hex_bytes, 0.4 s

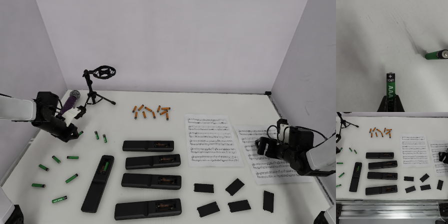R 415 639 549, -4 58 81, -99 -16 6, 94. L -366 630 579, 22 88 42, 86 3 -52, 9. Camera 670, 1 65 76, 100 -2 0

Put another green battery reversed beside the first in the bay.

8008008008008008000007C29966CA887741655FFF
